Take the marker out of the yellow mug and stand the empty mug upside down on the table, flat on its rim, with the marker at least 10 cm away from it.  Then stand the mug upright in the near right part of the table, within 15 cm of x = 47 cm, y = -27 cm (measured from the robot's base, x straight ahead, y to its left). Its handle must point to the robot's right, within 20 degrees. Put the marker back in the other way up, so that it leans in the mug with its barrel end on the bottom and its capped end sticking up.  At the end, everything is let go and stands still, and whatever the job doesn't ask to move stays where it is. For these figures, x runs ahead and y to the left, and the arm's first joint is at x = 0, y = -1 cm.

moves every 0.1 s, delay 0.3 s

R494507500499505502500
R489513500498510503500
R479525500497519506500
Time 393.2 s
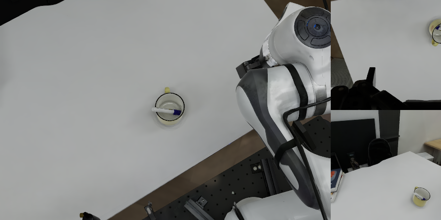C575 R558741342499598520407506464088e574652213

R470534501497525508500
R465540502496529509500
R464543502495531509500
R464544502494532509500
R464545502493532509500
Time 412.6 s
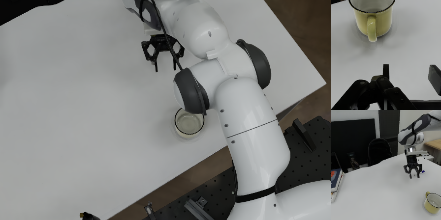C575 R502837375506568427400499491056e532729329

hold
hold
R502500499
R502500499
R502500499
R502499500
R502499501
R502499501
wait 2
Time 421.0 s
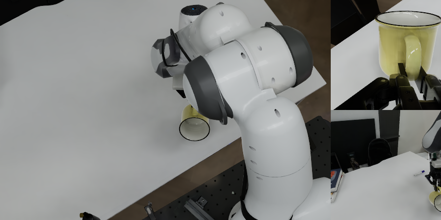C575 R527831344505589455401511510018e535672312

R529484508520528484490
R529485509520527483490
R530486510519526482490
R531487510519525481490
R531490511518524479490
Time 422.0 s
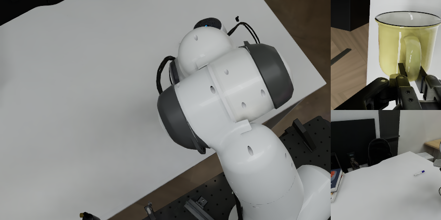C575 R552825353529594484446530579018e522667300

R533503523516517470490
R532503522515517468490
R531502522514515467490
R530502522513514466490
R528501522513512464490
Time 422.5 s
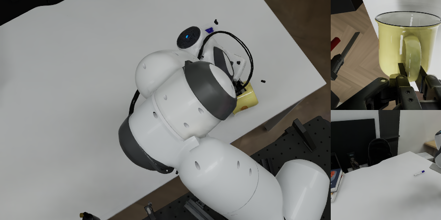C575 R564827357557581489484525596018e502684295

R526501521512511463490
R524499521511508462490
R521498520510506461490
R518496519507503467490
R514494518505501472490
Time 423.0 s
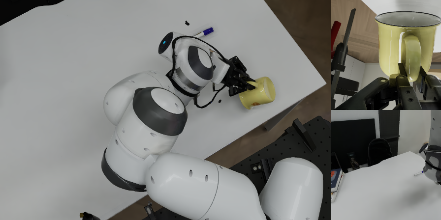C575 R571829359580558484510514599018e489707291

R510492516503499482490e504533504
R506489513502499489490e504514505
R503487510500499494490
R501487507
R502488505
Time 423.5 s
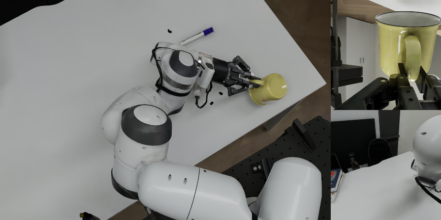C575 R576832362594530482519500598018e487731289

R502489504
R502492502
R501495500
R499498499
R498499498
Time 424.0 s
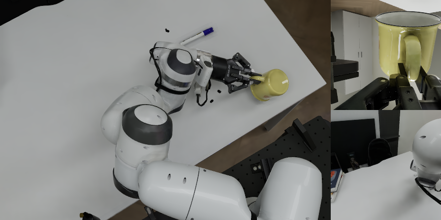C575 R577829365595525483518499598018e488732290

R497500498
R498500498
R499501497
R500501497
R501501497
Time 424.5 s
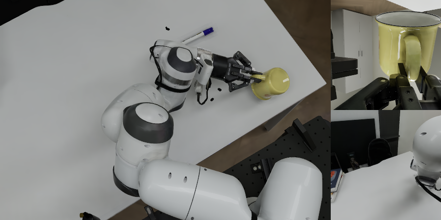C575 R577828365595525483518499598018e488731291

R501501497
R501501498
R501501498
hold
hold
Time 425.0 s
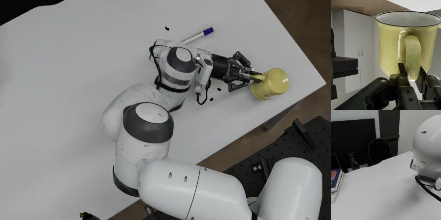C575 R577828365595526482518500598018e488731291

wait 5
R493508502
R486515503
R473519506
R463519508e507504512
R457515510e508503515
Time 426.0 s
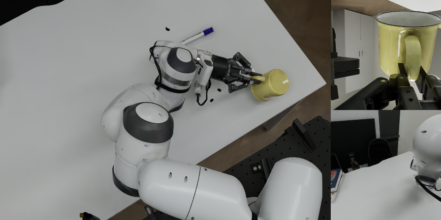C575 R576829364595526482518501598018e488731291

R454511512502501498490
R453507512503502499490
R453505512503502500490
R452507510503502502490e510501517
R452510509502502503490e511500518
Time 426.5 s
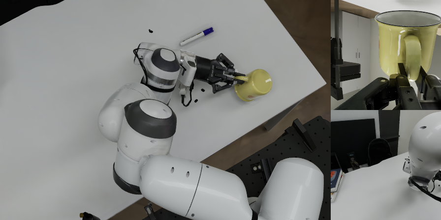C575 R563834366595527484516502599018e489731293

R453516507503503506490
R454519507503504508490
R459523506503503509490
R465526503502503509490
R474525498502504507490e510506514
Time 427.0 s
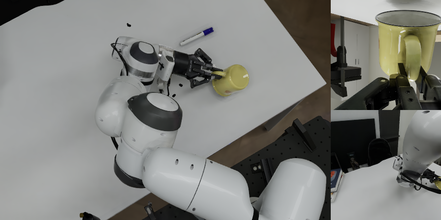C575 R545836371593533485515501599018e491730296

R477530495502504507490e511507514
R479532494501503507490
R481532494501503507490
R483531494501503507490
R487528493501502505490
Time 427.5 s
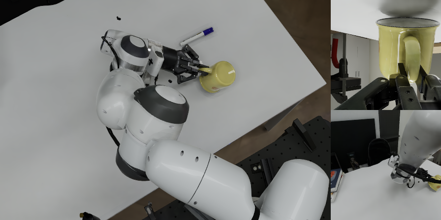C575 R536839375590541486516500599018e493729300

R488528493501502505490
R488528493501502505490e507508508
R487529494502502506490e507508508
R487530494502502506490
R489529494501502506490
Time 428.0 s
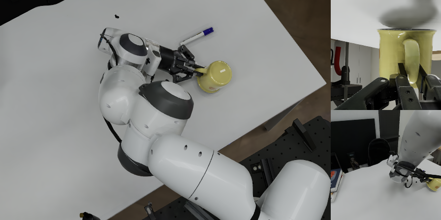C575 R532842376588545485517501599018e495729302

R491527494501501505490
R492525493501501504490
R494524493501501503490
R494523493501501503490
R495522493501501503490
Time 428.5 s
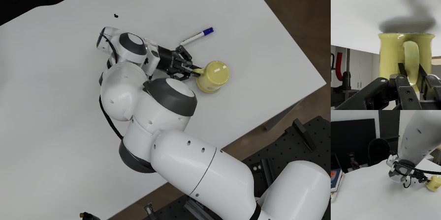C575 R530844376586548485517501599018e496729303

R495522493501501503490
R496520493
R499516494
R502511497
R503507499
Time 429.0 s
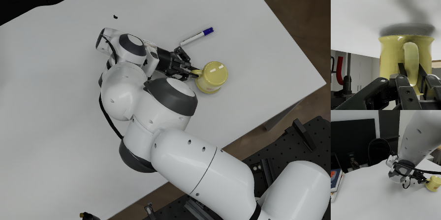C575 R528847375585550485517500598018e496729304

R502503500
hold
hold
R499497501
R499497501
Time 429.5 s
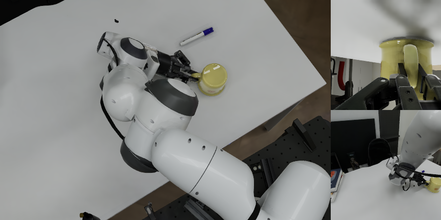C575 R529850374585550485518500598018e497731304

R499497500
R499497500
R499497500
R499497500
R499497500
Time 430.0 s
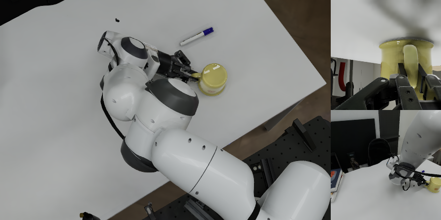C575 R529851374585551484518500598018e497731304

R499497500
R499497500
R500497500
R501497500
R502498500
R502498500500500499540
R502498500500500499540
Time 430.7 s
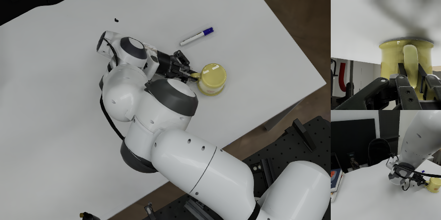C575 R528851374585551484518500598018e497731304

R502498500500500499540
R502499498499500499540
R501500497499500499540
R501501497499500499540
R501501497499500500533
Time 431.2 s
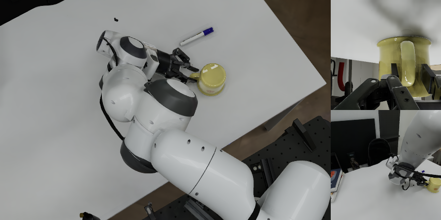C575 R528850375585551485518499598045e496731304

R501501498499500500524
R501501498499500500515
R500501499499500500505
hold
hold
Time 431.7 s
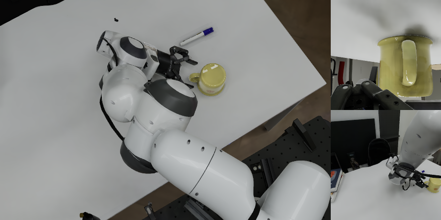C575 R528850375585550485518500598086e496731304

hold
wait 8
R500502502500497500473
R499505502500494500473
R499505503500494500460
R500504503501495500460
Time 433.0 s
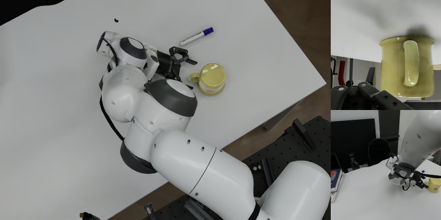C575 R528850374585550484518500598087e496731303

R501503503501496500460
R501502504502497501460
R501502504502497501460
R501502503502497501464
R502501502501497500474
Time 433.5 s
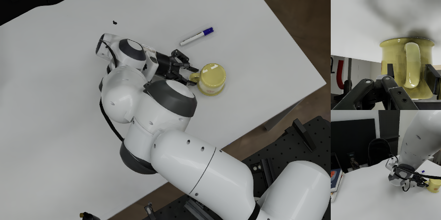C575 R528850374586550486516501599041e496731303

R502500501501498500482
R502500501501499500482
R502500501501500500482
R502500500
hold
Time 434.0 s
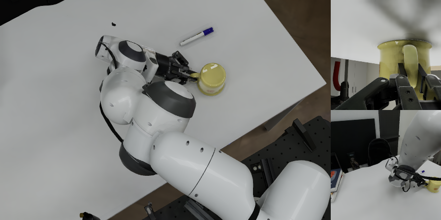C575 R528851374586550489513501599018e496731303

hold
hold
R502490499500501502490
R504481498500501503490
R511463497501501507490
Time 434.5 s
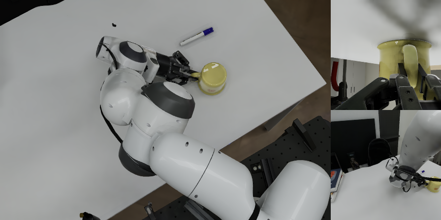C575 R528851375586550489512500599018e495731302

R517445495501501510490
R526435491500501517490
R532431485499501523490e517384493
R523442481496500528490
R512453479494498530490
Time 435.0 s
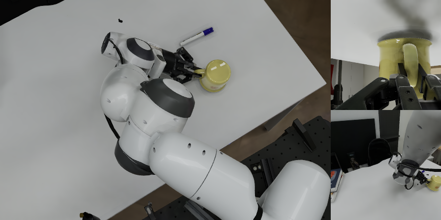C575 R532846377582556492511497599018e495721302

R499465481493495531490
R488474485493494532490
R483480489493493532490
R481482493493493532490
R482483497493493532490
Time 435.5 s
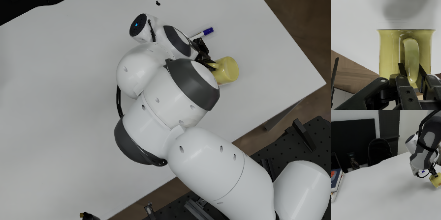C575 R540831375558581495505502600018e504690302

R483483500494493532490
R484484503494492532490
R485485504494492532490
R485486505494492532490
R485488506494492532490
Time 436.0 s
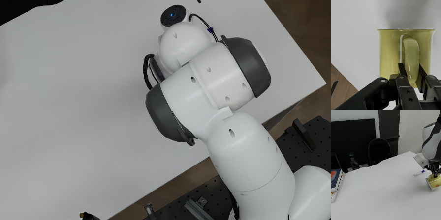C575 R535831373529595493494509599018e520676307

R485490508494492532490
R485492508494492531490
R485494509494492531490
R484496509493491532490
R482499511492491532490
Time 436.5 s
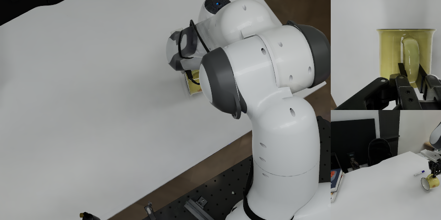C575 R531830372493599487479511597018e544671314

R481502514491492533490
R481504515490493534490
R480504517490493534490
R481504518490494535490
R481503519490494535490
